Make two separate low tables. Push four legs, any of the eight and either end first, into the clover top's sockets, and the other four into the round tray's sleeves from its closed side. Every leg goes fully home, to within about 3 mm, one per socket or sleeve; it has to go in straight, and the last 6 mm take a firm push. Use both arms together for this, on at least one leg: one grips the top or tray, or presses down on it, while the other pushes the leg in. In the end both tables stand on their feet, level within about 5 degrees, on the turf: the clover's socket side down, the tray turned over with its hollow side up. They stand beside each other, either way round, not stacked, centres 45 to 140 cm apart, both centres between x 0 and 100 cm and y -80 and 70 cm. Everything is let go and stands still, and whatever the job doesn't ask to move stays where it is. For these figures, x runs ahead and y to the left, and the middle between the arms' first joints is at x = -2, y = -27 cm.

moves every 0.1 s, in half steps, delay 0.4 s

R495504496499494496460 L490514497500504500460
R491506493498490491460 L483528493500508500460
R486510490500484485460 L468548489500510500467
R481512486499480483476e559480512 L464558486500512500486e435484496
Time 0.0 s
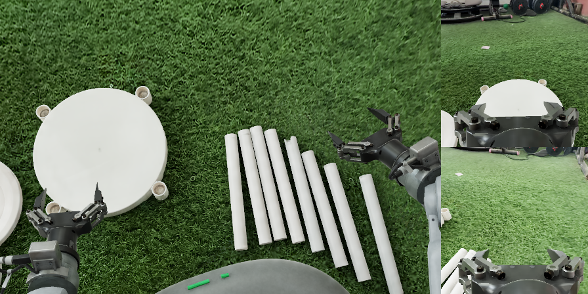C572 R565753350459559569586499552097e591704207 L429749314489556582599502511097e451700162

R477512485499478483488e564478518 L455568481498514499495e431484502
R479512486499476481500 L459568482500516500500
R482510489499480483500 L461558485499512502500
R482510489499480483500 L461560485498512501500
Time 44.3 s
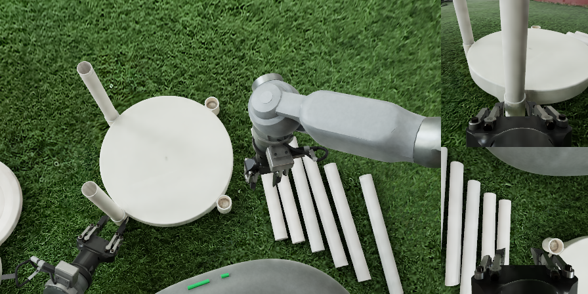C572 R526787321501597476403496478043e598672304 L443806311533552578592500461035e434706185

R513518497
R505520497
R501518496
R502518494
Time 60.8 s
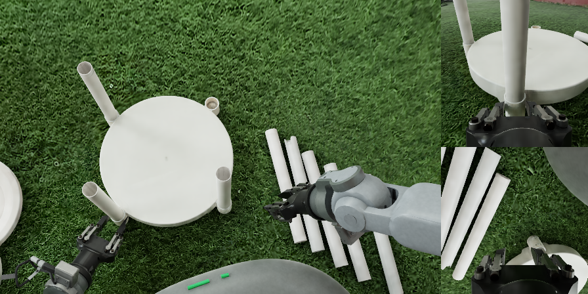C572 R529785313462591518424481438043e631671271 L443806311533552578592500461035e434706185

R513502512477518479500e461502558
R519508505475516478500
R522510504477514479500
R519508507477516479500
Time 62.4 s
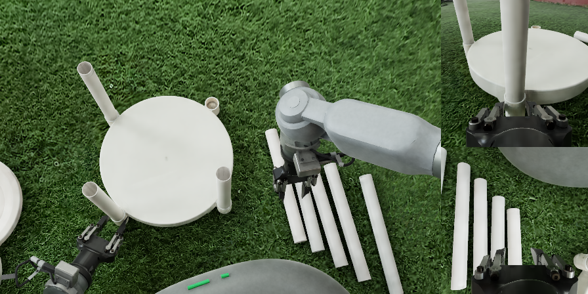C572 R542792316506595471402500480043e605674298 L443806311533552578592500461035e434706185

R506504502
R502502499
hold
hold
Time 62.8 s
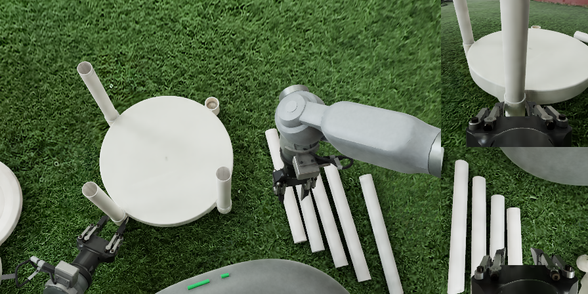C572 R542795316506595470402500480043e603674300 L443806311533552578592500461035e434706185

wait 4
R500520500
R499538502500498500500
R503532497
R501526496e477494516
R501526498e476490520
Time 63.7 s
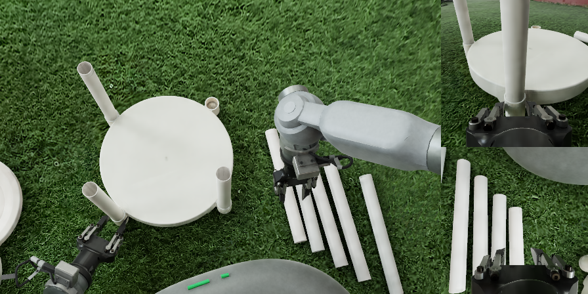C572 R542796316507595471402501480043e602672301 L443806311533552578592500461035e434706185

R508518500
R507516498
R502518501
R501520496e479494515
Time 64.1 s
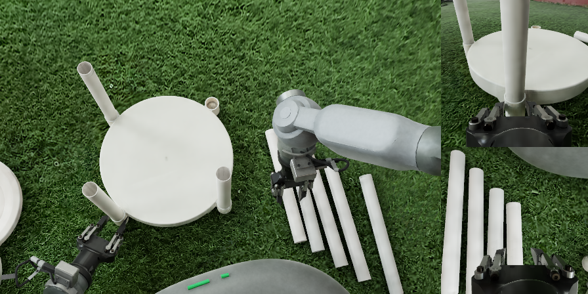C572 R541802316506595471402500479043e599674303 L443806311533552578592500461035e434706185

R502518494e476488518
R506512502
R505514497
R502514499
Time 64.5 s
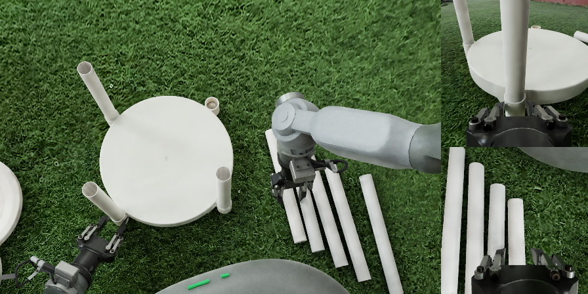C572 R542806316506595471402500479043e596674304 L443806311533552578592500461035e434706185

R503514497e480494513
R503508497498498499460e484490514
R506502502501496498460
R502502499501498498469
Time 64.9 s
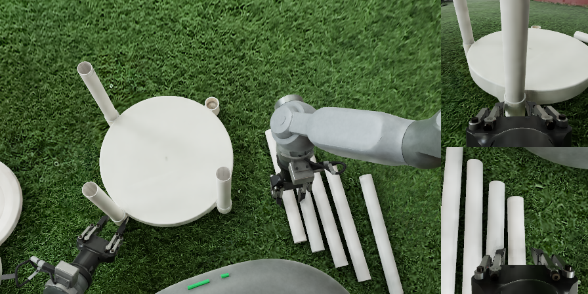C572 R542808317507595471402501479043e593672306 L443806311533552578592500461035e434706185

R502502499501500498473
R502502499500500500473
R502500499500500500473
hold
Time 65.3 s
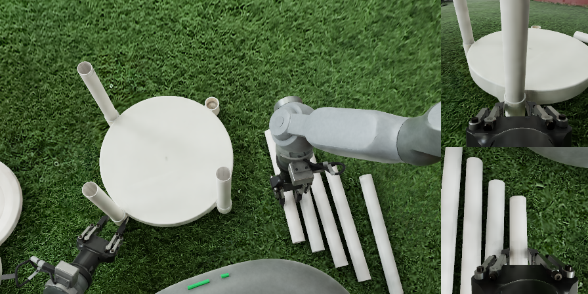C572 R542810316507595470402501478028e591671308 L443806311533552578592500461035e434706185

hold
hold
hold
R502482499
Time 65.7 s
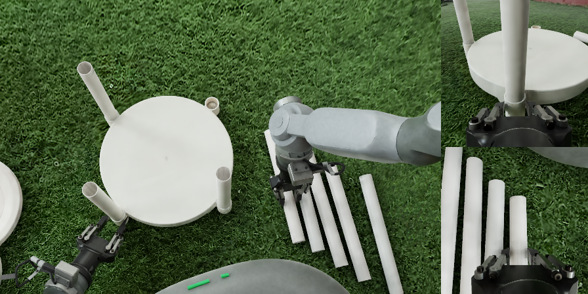C572 R542810316507595471402501478028e591671308 L443806311533552578592500461035e434706185

R502462499
R494436507501500502490
R489424511505500504490e533444515
R472436532518496509490e534446512
R468456541527492514490
R462468539529492514490
R460470545531492515490
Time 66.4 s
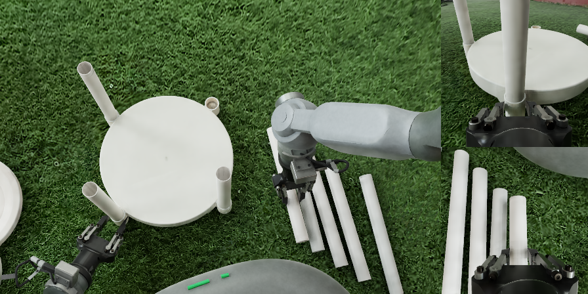C572 R542801316508595471402501478028e596667309 L443806311533552578592500461035e434706185

R454470547531492517490
R454470547531492517490
R455470550533492517490
R456470548533492517490
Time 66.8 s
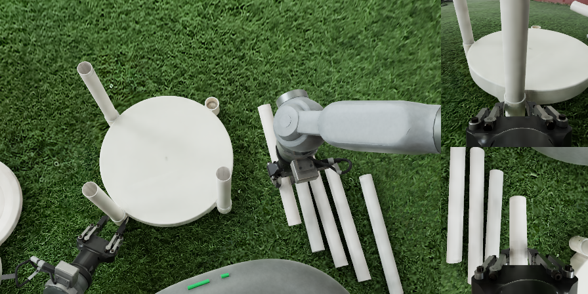C572 R536793326501600491404498474028e602659309 L443806311533552578592500461035e434706185

R459472544531492515490
R460476541529492514490
R460476541529492514490
R463476544531494515490
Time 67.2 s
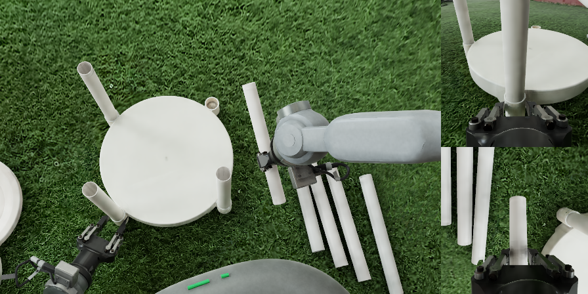C572 R528787337489598515406494467028e606658308 L443806311533552578592500461035e434706185

R461478543531492515490
R462478541530492512490
R460478545532492513490e496526491
R458478546531492515490e495530488
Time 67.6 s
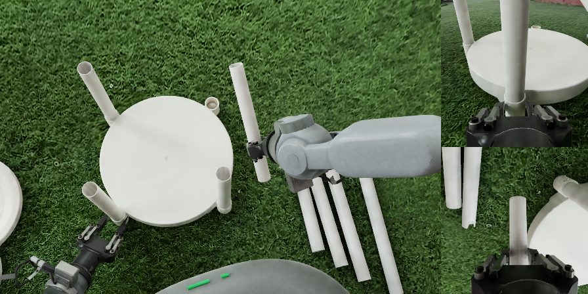C572 R519782348477590537408493461028e607658307 L443806311533552578592500461035e434706185

R460478547531494515490
R456472552531494515490
R457476548531492515490
R459478549531492515490
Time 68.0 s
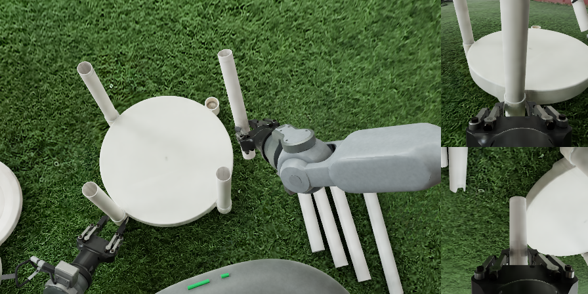C572 R512777357466576555412494453028e607662305 L443806311533552578592500461035e434706185

R462482546532492513490
R460480547532494513490
R476492527517496507490e485534486
R479494523513496506490e491536481
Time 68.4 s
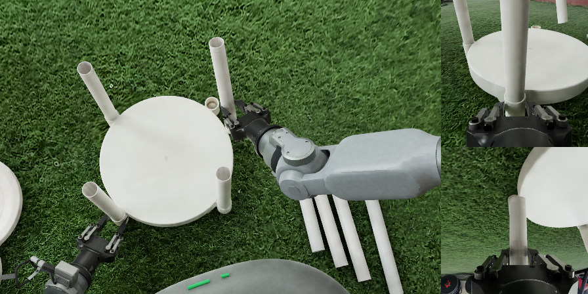C572 R503771368455556569415496448028e604667304 L443806311533552578592500461035e434706185

R478482535518498509490
R483488531515500506490
R488508513507498504490
R492520506e492534475
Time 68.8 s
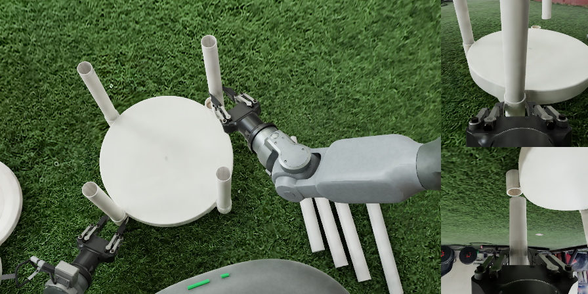C572 R497768374448540575418500443028e599673303 L443806311533552578592500461035e434706185

R496522507e496538470
R497508510
R497502512
R495508505
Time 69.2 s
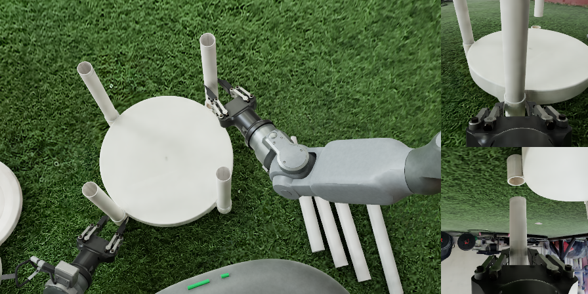C572 R494768378445532577419501442028e596678301 L443806311533552578592500461035e434706185

R496512501e496524478
R497512503e497528474
R500510506
R498502508
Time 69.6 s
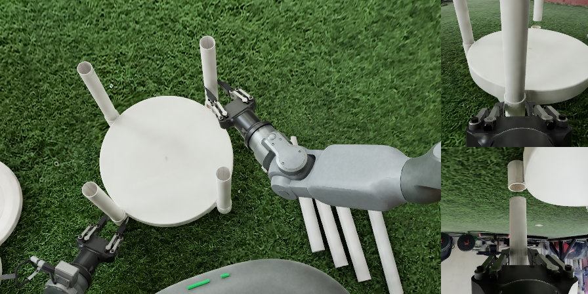C572 R494771379446532578418501442028e595683297 L443806311533552578592500461035e434706185

R495498503
R495496503e498508491
R497496503e500508492
R499496504
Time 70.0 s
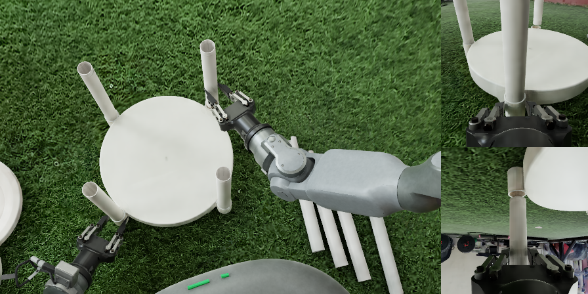C572 R494774379446532578418501442028e595686294 L443806311533552578592500461035e434706185

R498496506
R499496504
hold
hold
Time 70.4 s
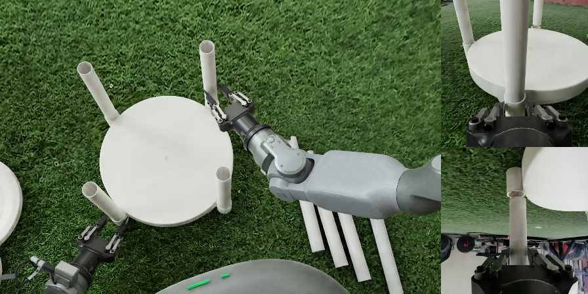C572 R494774378445532578418501442028e595687293 L443806311533552578592500461035e434706185

hold
hold
hold
R502504499504500501490
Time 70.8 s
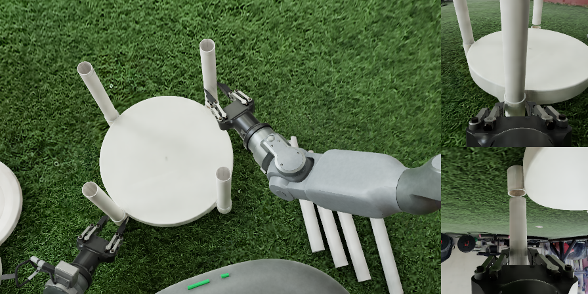C572 R494774379446532578418501442028e595687293 L443806311533552578592500461035e434706185

R504506499
R504512499
R500510500e497518481
R501508498e500520477
R503504503
R502500507
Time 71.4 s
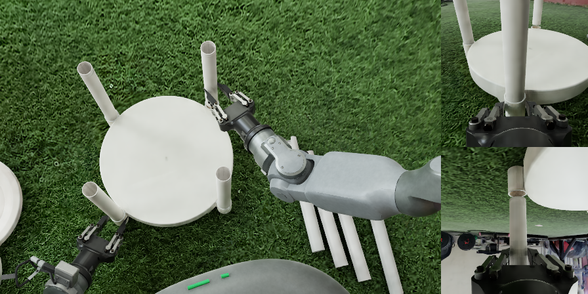C572 R494774379445530578418502442028e594688292 L443806311533552578592500461035e434706185

R499504502
Re497512487
Re499510487
R503500503
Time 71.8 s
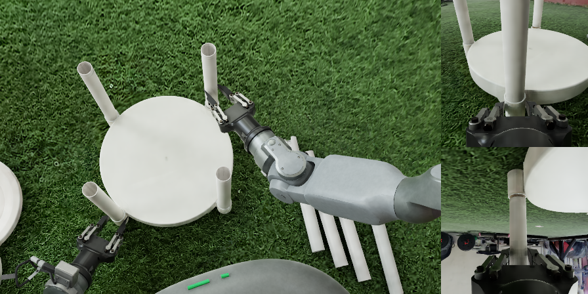C572 R494776379445530578418502442028e594690289 L443806311533552578592500461035e434706185

hold
hold
hold
hold
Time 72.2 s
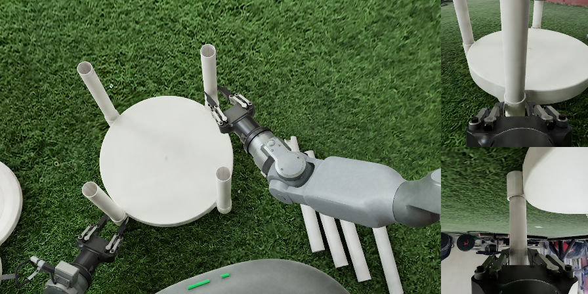C572 R494776378445530578418502442028e594692288 L443806311533552578592500461035e434706185

hold
R499500502
R499502502
hold
R500504500e499514483
R500504500e498518479
R503508503
R503508503
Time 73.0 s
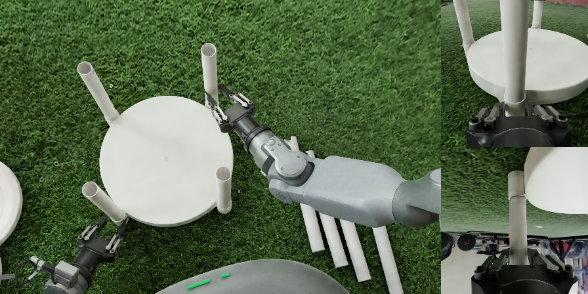C572 R494776379445530578418502442028e594692288 L443806311533552578592500461035e434706185

R502510501
R501512498
R501514498e492516483
R501514498e491518479
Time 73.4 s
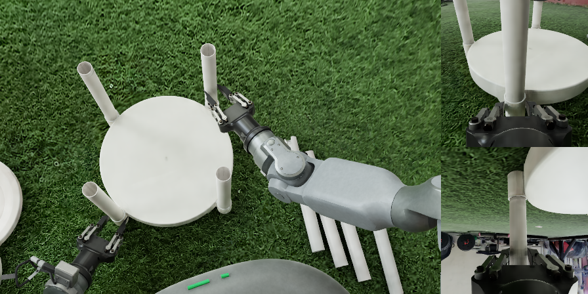C572 R494777379445530578418502442028e594694285 L443806311533552578592500461035e434706185

R502512499
R502510499
R503508497
R503506497
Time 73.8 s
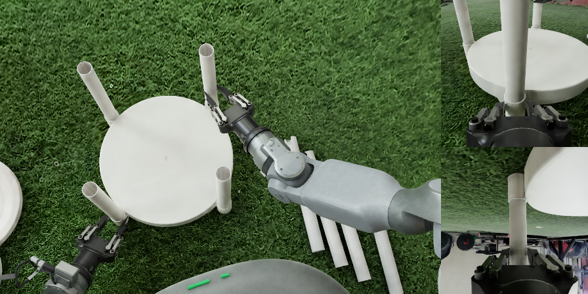C572 R494778379445529578419502442028e593695284 L443806311533552578592500461035e434706185

R503506497
R503506497
R502506499
R501506498
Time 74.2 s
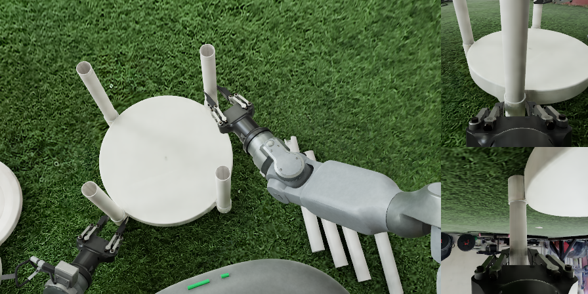C572 R494779379445529578418502442028e592696283 L443806311533552578592500461035e434706185

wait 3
R501506498
R503510497
R504514495
R501514496
R503516497e490514483
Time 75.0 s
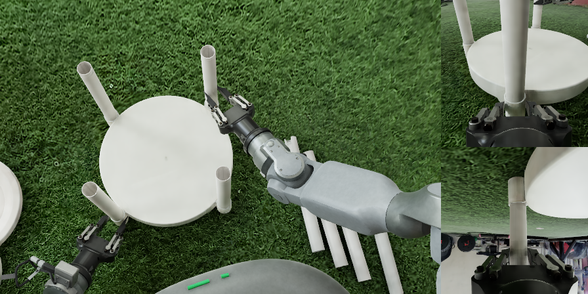C572 R494780379445530578418502442028e592697282 L443806311533552578592500461035e434706185

R504518495e491516479
R503512497
R501510496
R501510496
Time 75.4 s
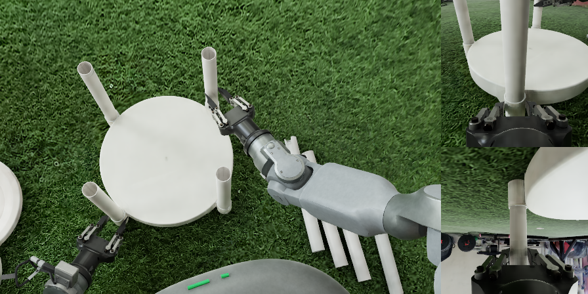C572 R495781379445529578418502442028e591697282 L443806311533552578592500461035e434706185

R501510496
R501510496
R502510494
R504510495
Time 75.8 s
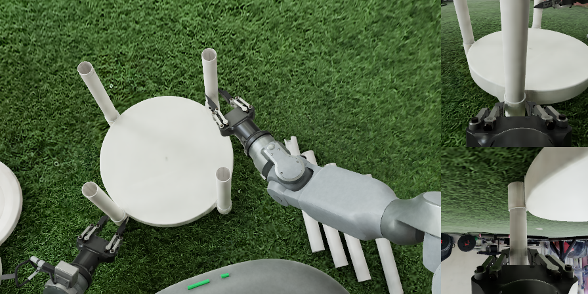C572 R495782379445529579418501443028e590699279 L443806311533552578592500461035e434706185

R504510495
R502510494
R502510494
R504510495
R504510495
R503510497
R501504498498500499523 L499500502500502500521
R500500500498500499523 L499500502500502500521
R500500500500500500520 L500500500500502500519
R499494504502500501506 L505494504502502501507
R499496504 L499478489
R497496503 L489462472
R494498507497500497500 L482458462504504507500
R492504512493500496500e497502497 L482454466509508513500
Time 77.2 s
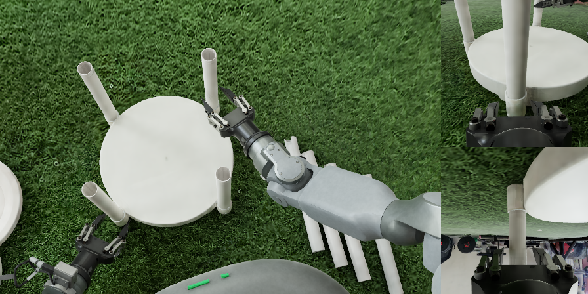C572 R495783379445530578418501443049e590699279 L443807310533553578592500461054e433706185

R489500516492500498500e494502498 L490460476513514520500
R493502519490502497500 L492468483513518527500
R492498512 L500476492515518529500
R493488510 L505484497515518529500
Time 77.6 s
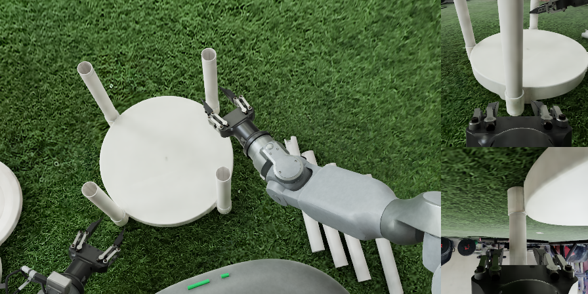C572 R494784379446532578418502442050e590699280 L440801304533553578591504459055e431702178

R497494503 L506488500515518527500
R497496503 L504488501515518529500
R497496503 L504492499513518528500
R499496504 L506490500515518529500
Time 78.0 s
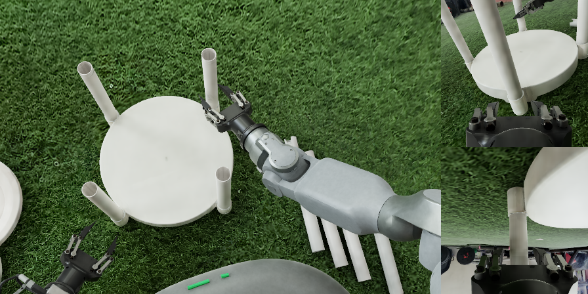C572 R493785381447538576418500443050e589699280 L439795301532552579582526450055e427698172

R501496502 L502490501515518529500
L504492499513518528500
L504490501513518528500
L506490500513516528500
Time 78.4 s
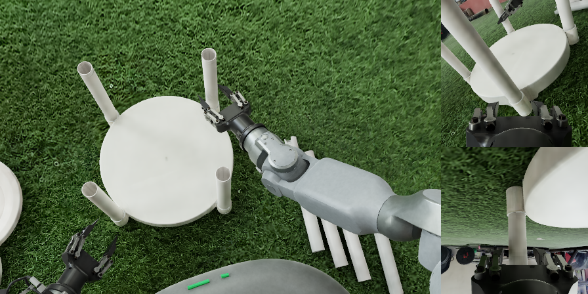C572 R493785381447537576418500443050e589699280 L439793301531550581567548444055e425697171

L502492499515516529500
L505492497515518529500
L502494499512516530500
L502494501512516530500
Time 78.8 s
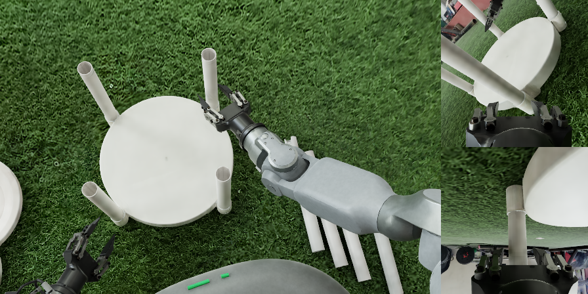C572 R493784381447537576418500443050e589699280 L439791301530549582547567442055e422695171

L504492499513516528500
L501492498512516530500
L504490501512516530500
L504492501512516530500
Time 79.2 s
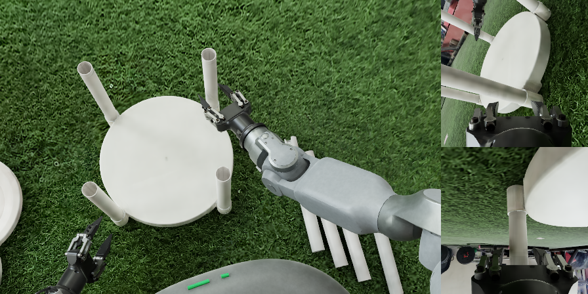C572 R493784381447537576418500443050e589699280 L440790301529547583523581446055e420694171

L504492499512516530500
L502490501512516530500
L504490501512516530500
L503492503512514530500
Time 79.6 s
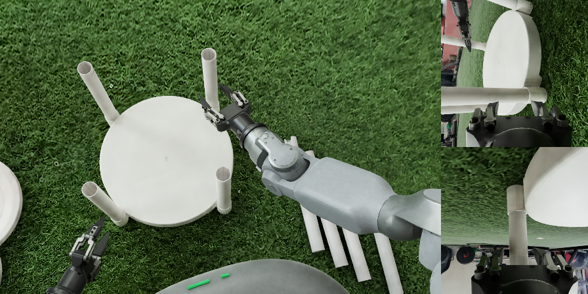C572 R493784381447537576418500443050e589699280 L440788301528546584497588453055e417692171

L503490503512514530500
L502490501512516530500
L502490501512516530500
L501492502512514532500
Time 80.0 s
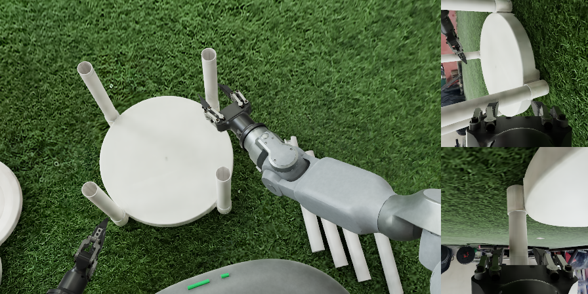C572 R493784381447537576418500443050e589699280 L440787301527545585471588463055e415690171

L503490503512514532500
L503490503512514530500
Re496506491 L502492501512514530500
Re496506491 L502494501510514532500
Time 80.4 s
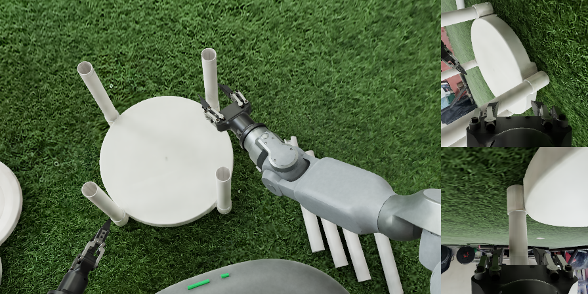C572 R493784381447537576418500443050e589699280 L440786301526544586448581475055e412689171

L502492501510514532500
R496502499 L501488502512514532500
R496502499 L501492502512514532500
L501492502512514532500
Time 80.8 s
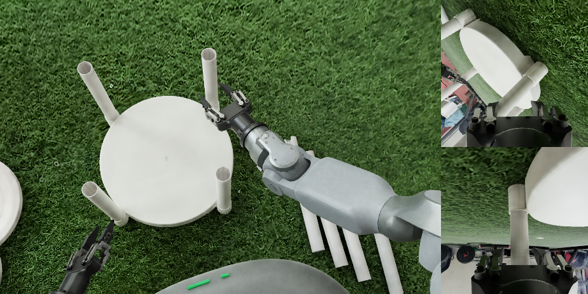C572 R493784381447537576418501443050e589699280 L441784301525542587428568488055e410688172

L499492502510512532500
L500492500510512532500
L503490503512514532500
L501492502512514532500
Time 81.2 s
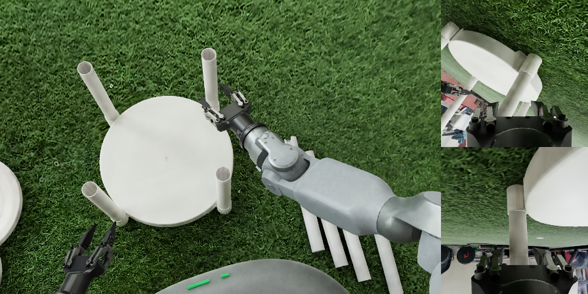C572 R493784381447537576418500443050e589700279 L441783301524541588413549502055e408686173

L499492502510512530500
L500492500508510529500e506500493
L501492502509510527500e507502491
L499494502508508523500
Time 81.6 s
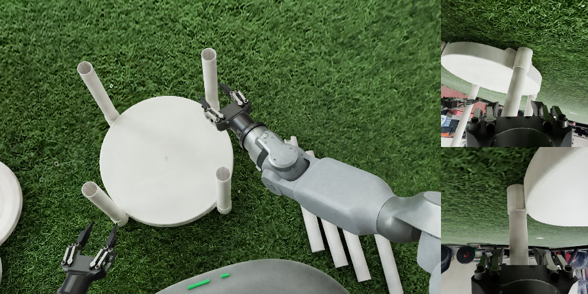C572 R493784381447537576418500443050e589700279 L441781301523539589404525514055e406685173

L498496501505502512500
hold
hold
hold
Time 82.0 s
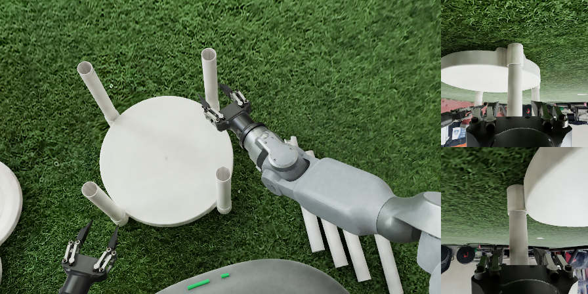C572 R493784381447537576418500443050e589700279 L441780301522538590403503523055e407685173

hold
R502500501 L504506516
L508512531
L508514538
L506516531
L504514524e499512527
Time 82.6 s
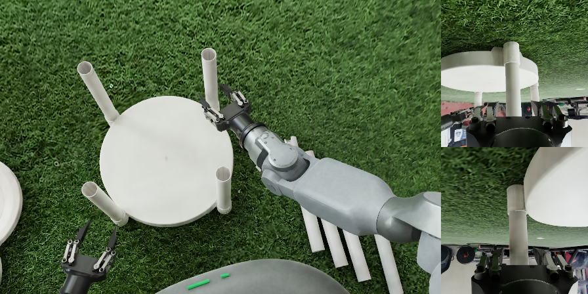C572 R493784381447537576418500443050e589700279 L441780301521537590403500523055e407686173

L500510515e490502520
L499506512
L501508513
L502506515
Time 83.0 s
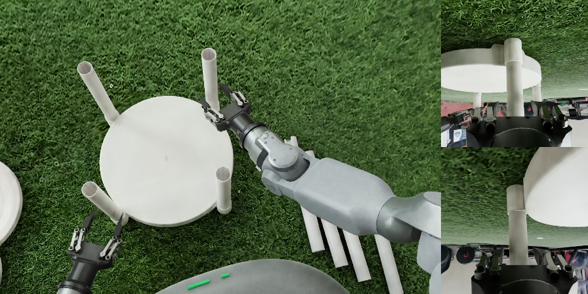C572 R493784381447537576418500443050e589700279 L443782308522537590403500523055e409690177

L503508513
L501508513
L501508513e493502519
L500506508e489498516
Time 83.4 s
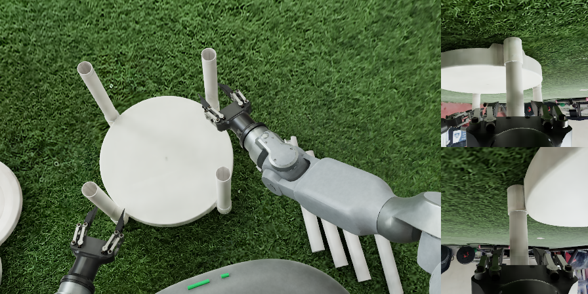C572 R493784381447537576418500443050e589700279 L444783310521537590403500523055e409691180

R502500501500500500460 L497502503499502502460
R502500501500500500460 L496502501498500501460
R500500500500500500462 L496500501498500499460
R500500500500500500473 L499498502500500500472
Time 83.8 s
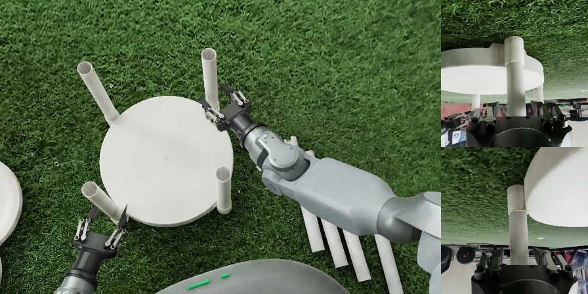C572 R493784381447537576418500443050e589700279 L445784313522537590403500523055e409692183

R500500500500500500473 L499498502502500501472
R500500500500500500473 L498498501500500500472
hold
hold
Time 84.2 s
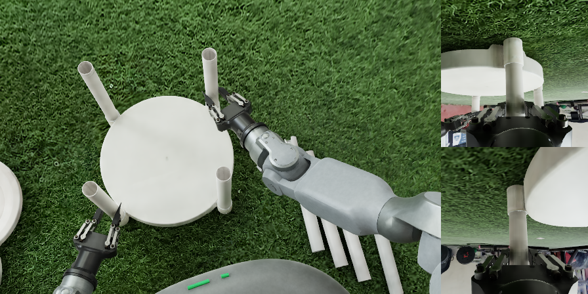C572 R493784381447537576418500443028e589700279 L444785313522538590403500524028e408692184

hold
hold
R502482499 L499482502
R504466499500496500490 L501466504
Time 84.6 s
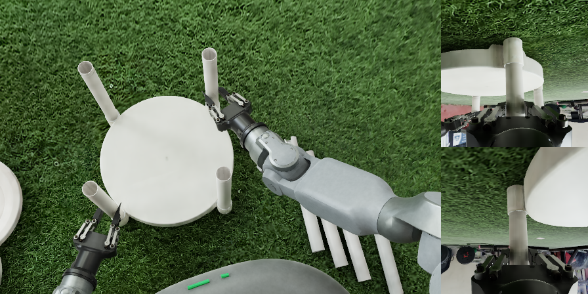C572 R493784381447537576418500443028e589700279 L444785313522538590403500524028e408692184

R516458496502486501490 L503460511500504500490
R524458494502478501490 L505462518501506498490
R536456489500472500490 L506458524500506494490
R539454486498468499490 L505456528498506491490
R544452483498466501490 L505452535495506488490e472482519
